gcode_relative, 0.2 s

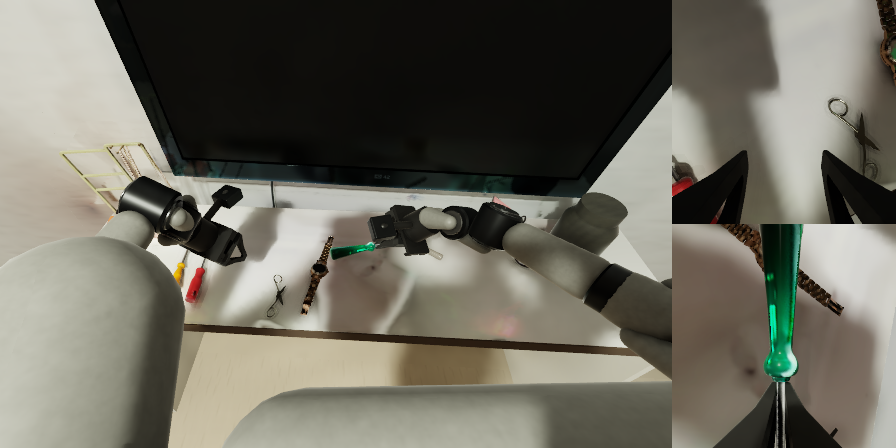R 527 -46 85, 22 59 -78, 88 21 41, 5. L 504 264 92, 32 -32 -89, -50 -85 13, 47. Base. Camera 63 61 628, 70 -1 -72, -2 -100 0

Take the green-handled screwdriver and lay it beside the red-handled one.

T1 G91 G1 X11.0 Y8.5 Z9.8 A1.4 B-6.0 C3.2 S0.0
T2 G91 G1 X4.0 Y-41.4 Z15.1 A-1.8 B0.4 C-8.2 S47.3
